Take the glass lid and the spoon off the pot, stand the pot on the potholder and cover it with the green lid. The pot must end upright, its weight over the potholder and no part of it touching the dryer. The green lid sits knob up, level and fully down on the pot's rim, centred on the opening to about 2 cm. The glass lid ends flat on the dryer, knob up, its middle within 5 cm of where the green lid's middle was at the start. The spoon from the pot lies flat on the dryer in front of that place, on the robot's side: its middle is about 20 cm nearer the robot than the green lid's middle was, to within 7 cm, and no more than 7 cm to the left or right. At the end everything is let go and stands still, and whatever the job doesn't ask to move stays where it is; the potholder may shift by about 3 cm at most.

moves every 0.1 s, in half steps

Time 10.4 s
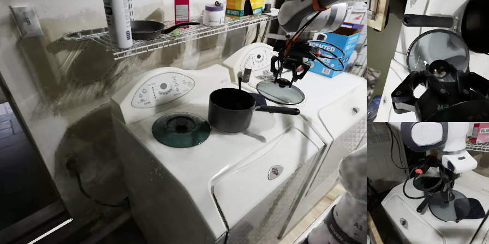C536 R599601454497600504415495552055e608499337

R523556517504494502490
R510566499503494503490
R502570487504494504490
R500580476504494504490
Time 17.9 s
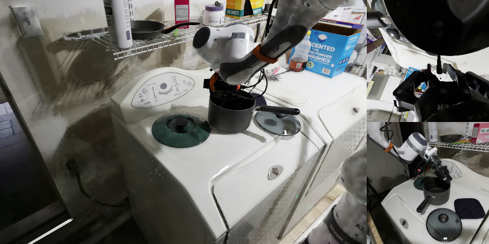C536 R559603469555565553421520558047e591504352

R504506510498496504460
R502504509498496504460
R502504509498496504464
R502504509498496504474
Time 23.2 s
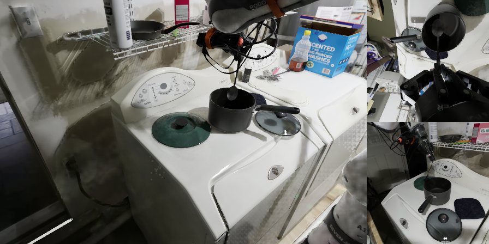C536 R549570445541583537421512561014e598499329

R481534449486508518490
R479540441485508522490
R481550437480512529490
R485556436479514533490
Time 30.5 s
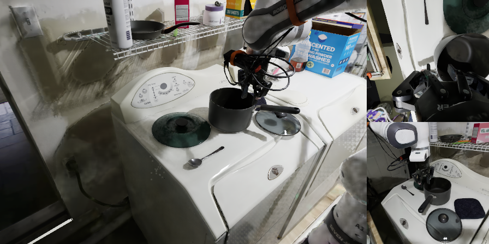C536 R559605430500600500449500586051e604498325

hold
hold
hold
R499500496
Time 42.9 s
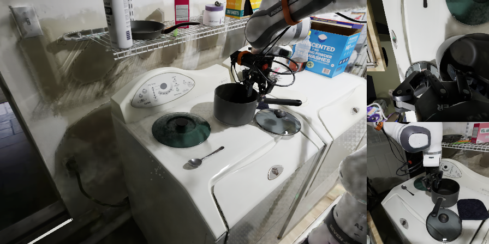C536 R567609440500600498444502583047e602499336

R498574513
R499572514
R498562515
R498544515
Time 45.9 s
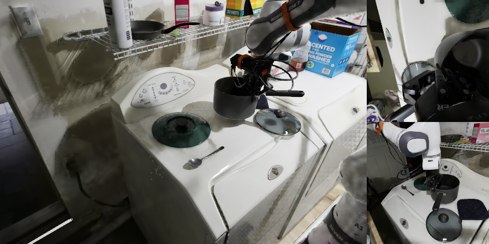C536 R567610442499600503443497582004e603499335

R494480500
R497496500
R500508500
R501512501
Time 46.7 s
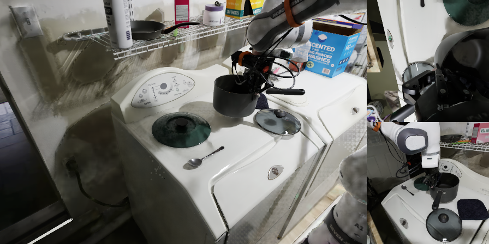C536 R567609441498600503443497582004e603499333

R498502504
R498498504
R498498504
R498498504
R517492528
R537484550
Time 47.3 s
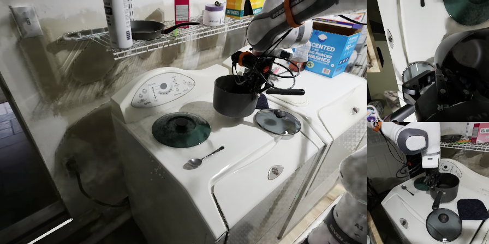C536 R567609441498600503443497582004e603499333

R555480569503502500495
R548484559
R552488561
R555488561500500497495
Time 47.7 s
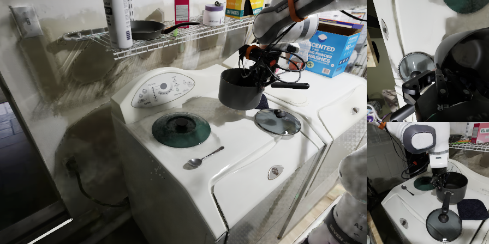C536 R575606451497600506444493583004e603499337

R560486567
R551490554
R554492557
R556494559496498496495
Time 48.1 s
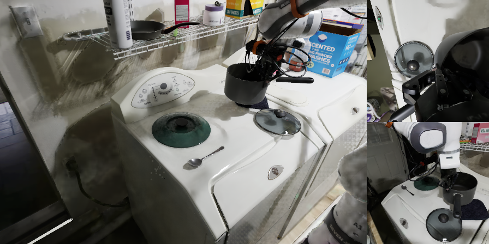C536 R581604459497600508444492583004e603500342

R562494568
R550496552497500497495
R551512554
R550526555
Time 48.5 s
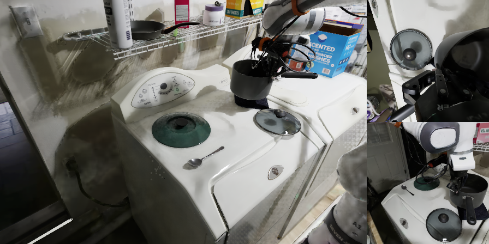C536 R590603468498600509444492582004e603502349

R550532555
R543548550
R532562541
R518562529
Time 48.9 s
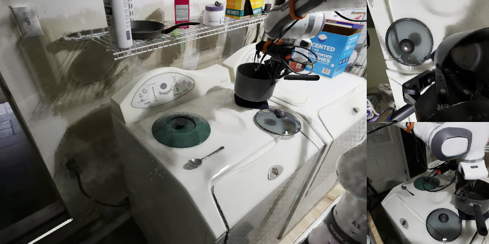C536 R596610474498600507444494582004e603504356

R507556520
R502544514
R501532510
R501524507
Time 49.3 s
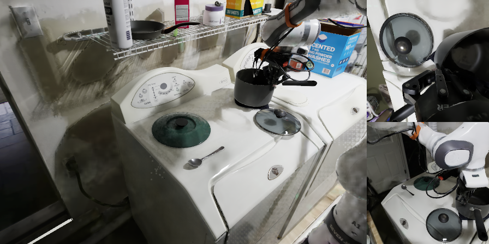C536 R597616476499600506444494582004e602506360

R501518504
R501516504
R501514501
R501512501503500500529
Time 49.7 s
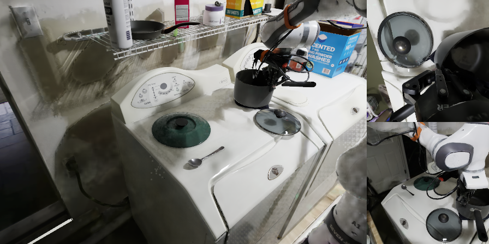C536 R597617476499600506444494582005e602507361

R501510501503500500529
R501512499500500500528
R502518487497500500518
R504522483494500500509
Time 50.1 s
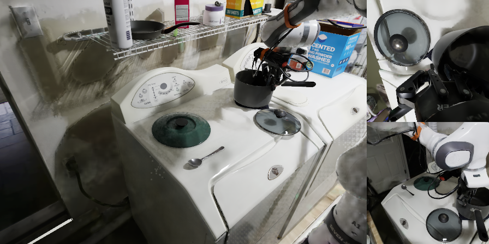C536 R597616478499600509444492582033e602507361

R502524482
R502522485
R501516489
R500510494
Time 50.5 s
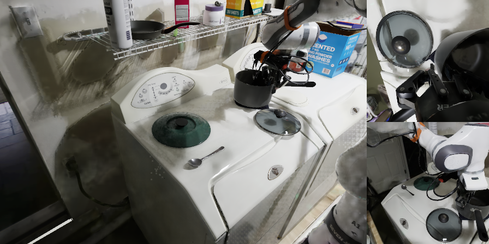C536 R597619476499600507444493582033e602507361

hold
hold
hold
R501448501
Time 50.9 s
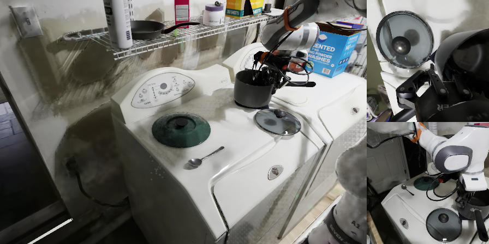C536 R597619476498600507444494582033e602507361

R499400501
R478390490
R456398478499498499500
R434434463497496497508
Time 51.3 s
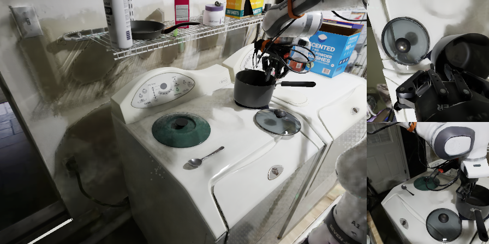C536 R593606476497600508442492581034e602505357

R419464455496498496508
R413484452496500496506
R436494459497502494500
R440498454496502493512
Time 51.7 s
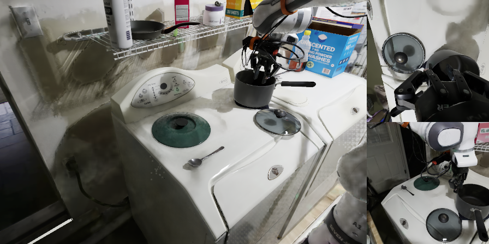C536 R579604472496600507439492579042e601504354

R440498454496502493512
R432498451497500494510
R444496456497500494500
R441498456499500493511
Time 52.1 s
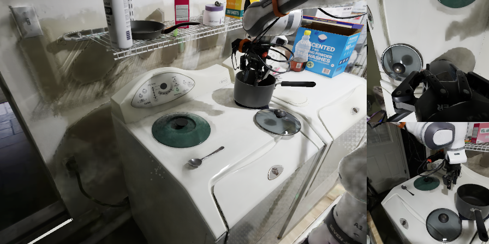C536 R568605467496600505437493577054e599503352

R439500456499500493511
R432502454499500493509
R445502460499502493500
R444504462499502493512
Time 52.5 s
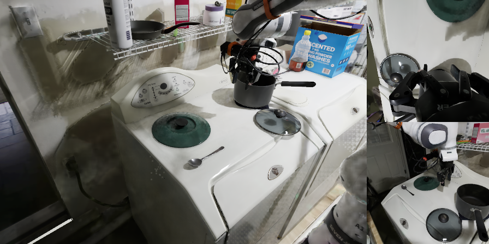C536 R557607462496600504435495575065e597503351

R441508462499500493512
R431512460499500493510
R446510468500500494500
R442514469502500493511
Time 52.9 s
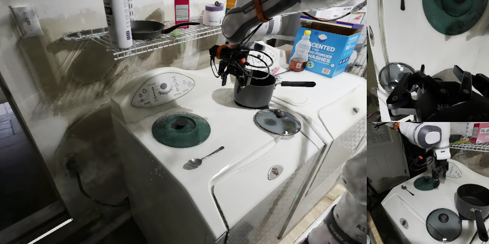C536 R548608457496600502432496574077e595503351

R439520471502500493511
R428524471502500493509
R440522479502500493500
R437524481
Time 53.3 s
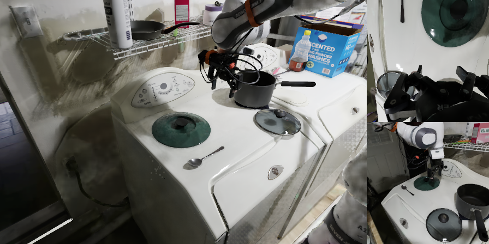C536 R537611450498600500430498571088e593504351

R434526484503500494500
R423528483
R437522490504500496500
R431522489
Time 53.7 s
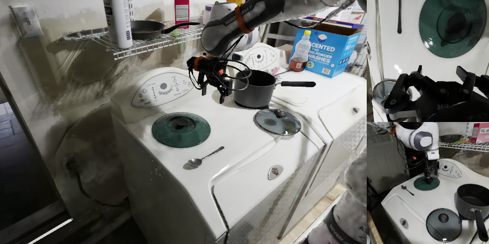C536 R527615445498600500428499569088e590505353

R427522491503500497500
R419524487
R431520492503502494500
R428524492503502494500
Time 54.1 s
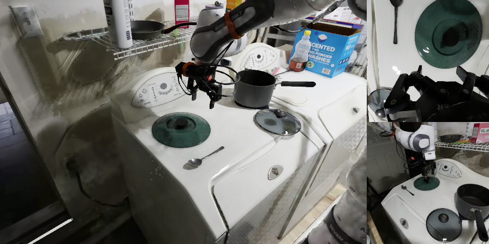C536 R516618441498600499426500568088e586506355

R425526492504502496500
R423526492504502496500
R430524494
R438520497504502496500
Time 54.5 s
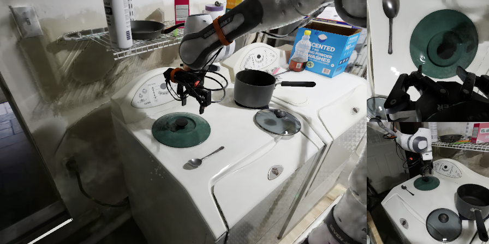C536 R507622437499600498425500566088e582508357

R448516502504504496500
R456512505506504497500
R462510505506506497500
R466508507506506497500
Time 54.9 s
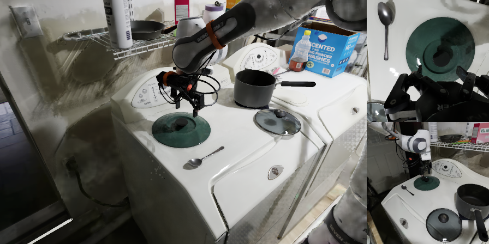C536 R501624435498600497425501566088e580510359

R470508508506506497500
R473506509506506497500
R473506509506506497500
R474506507507506496500
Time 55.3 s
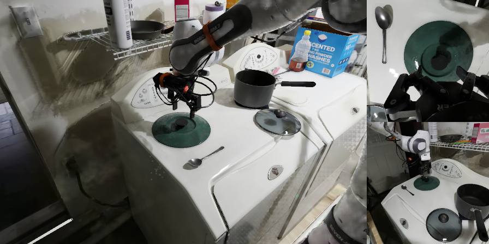C536 R498625434498600497425501566088e578511359

R477506507507506496500
R481504509506504497500
R487502512506504497500
R489500515506506497500
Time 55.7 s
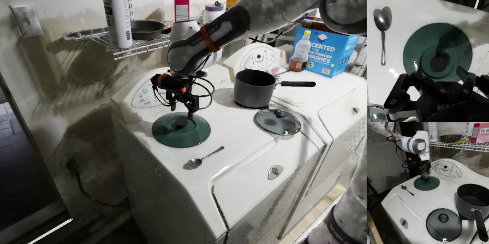C536 R497626434499600498425501566088e578511360

R491500514506506497500
R491500514506506497500
R491502511506504497500
R494502508
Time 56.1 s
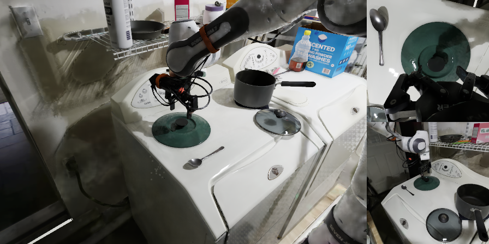C536 R496625435499600499426500567088e577512360

R498502504
hold
R503498503
hold
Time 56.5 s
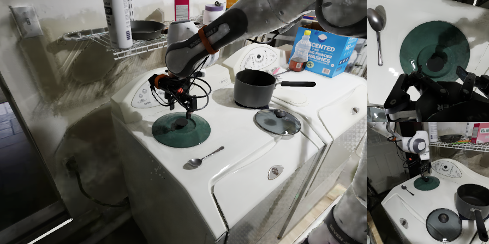C536 R495626435500600501426499568088e576512360

hold
hold
hold
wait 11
R504530499499500499487
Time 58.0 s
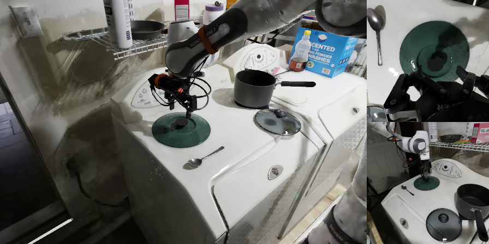C536 R495626436500600501426499568087e576512360

R506560497499500499487
R504566499500500500489
R503566500
R501554501
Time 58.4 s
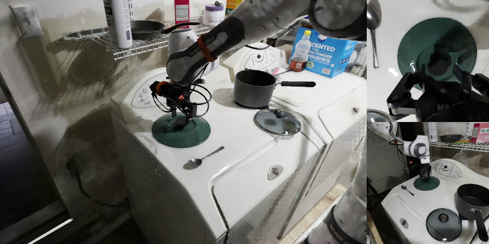C536 R496633435500600500426500568074e575514362

R500538503
R499526501
R499516501501500501460
R499512501501500501460
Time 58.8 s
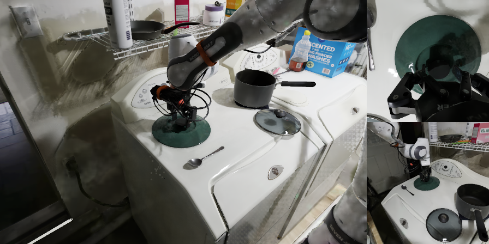C536 R496637435500600500426500568067e574515363

R499510501501500501460
R499508501501500501460
R499508501501500501460
R499508501501500501460
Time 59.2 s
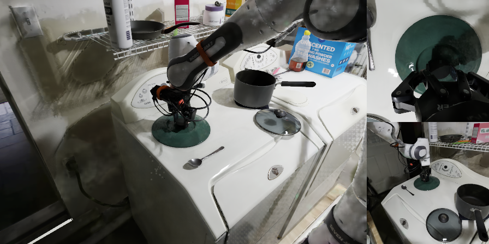C536 R496637435500600500426500568054e574515363

R499508501501500501460
R499508501
R499508501
R499508501
R499508501
R499460501
R499412501
R499412501
R500416500
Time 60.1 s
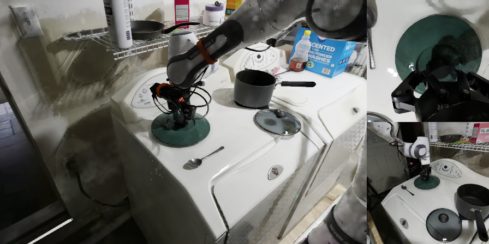C536 R496633436500600501426499568054e575514363

R502430496
R502446493
R502456493
R502458493
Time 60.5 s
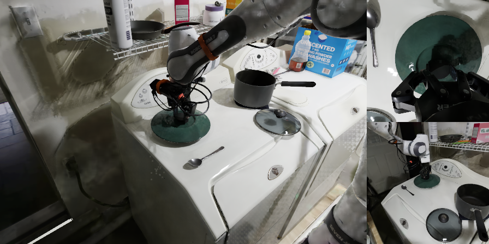C536 R496630436500600501426499568054e576513361

R502460493
R499468496
R499482496
R497496497
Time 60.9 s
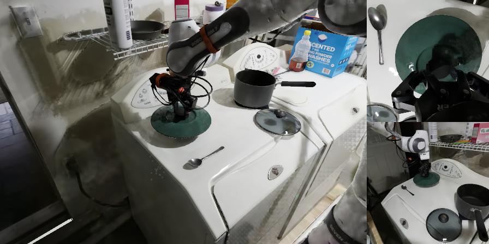C536 R496625435500600501427499568054e577512359

R499506499
R499510501
R499510501
R499510501
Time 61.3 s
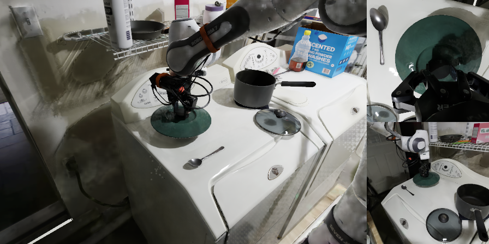C536 R496625435500600500426500568054e577511359

R499510501
R498506504
R498504504
R497500506
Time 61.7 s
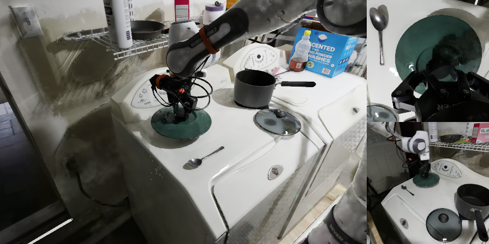C536 R497626435500600500426500567054e577512360

R497498506
R497498506
R519484518
R542468529
R563456540
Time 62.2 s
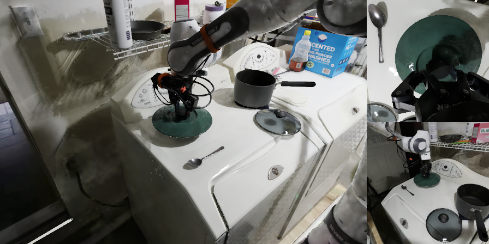C536 R498625438500600500426500567054e577512360

R559458530
R565452525
R570448518
R578446518
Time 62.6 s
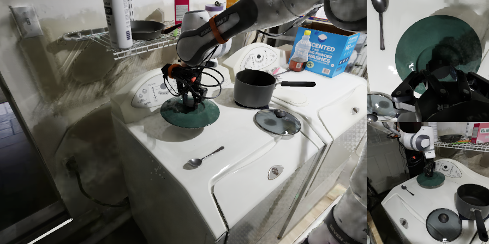C536 R507619445499600501426498568054e581510359

R565456509
R569454511
R570454512
R580450517
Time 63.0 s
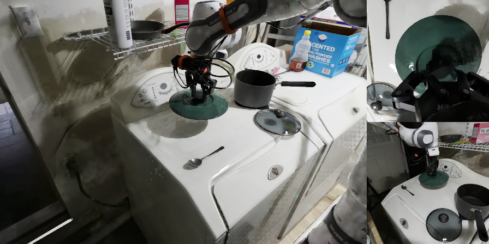C536 R514614449499600501426498567054e584508358

R566458510
R569456513
R569454516
R574450519
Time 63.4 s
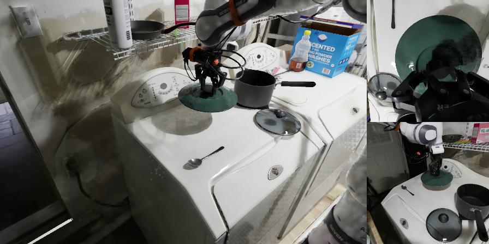C536 R525608454499600501426498567054e588506356

R559458514
R563458519497504497490
R567458520496506498490
R575456526496506498490
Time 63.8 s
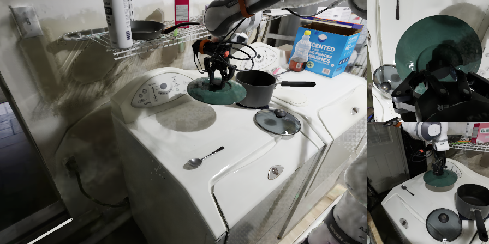C536 R533603458499600501427498568054e590506355

R561464520496506498490
R565470525497506497490
R568474528497508497490
R576476534497510497490
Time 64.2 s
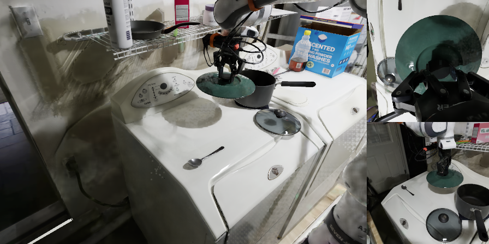C536 R544599464499600501430499571054e592505356

R561480526497508500490
R564484532497508500490
R565490539496508498490
R571492546496510498490
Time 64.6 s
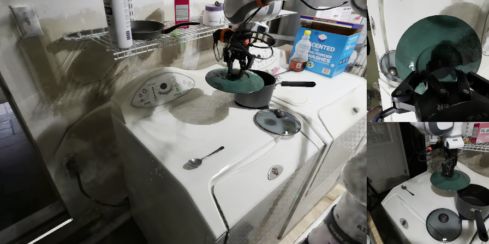C536 R554596470499600502433498574054e594506357

R556496538496508498490
R557498545496508498490
R558500550496508498490
R565498557496510498490
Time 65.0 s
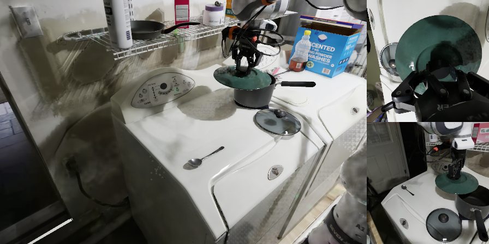C536 R563596476499600502436498577054e595507361

R552500545496508498490
R556504550496508498490
R554508551496508498490
R554510554496506498490
